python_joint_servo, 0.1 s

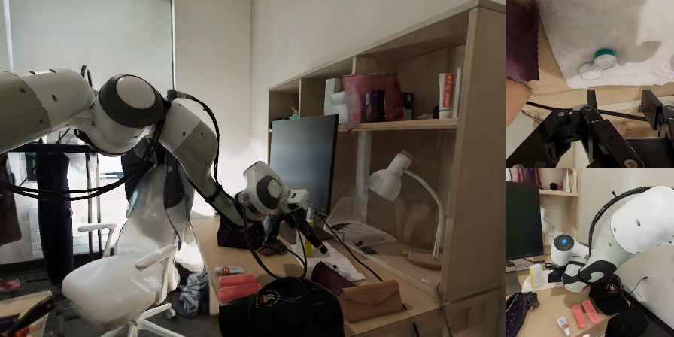R joints 27 65 -31 -76 -14 168 65, 855 37 86, 57 -32 -75, 51 86 1, 49. Camera 243 -501 432, 54 83 -12, 84 -54 1
arm.servo_j([0.464, 1.129, -0.533, -1.331, -0.252, 2.924, 1.131])
arm.gripper.move(0.049)

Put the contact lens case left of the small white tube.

arm.servo_j([0.402, 1.222, -0.511, -1.162, -0.225, 2.849, 1.132])
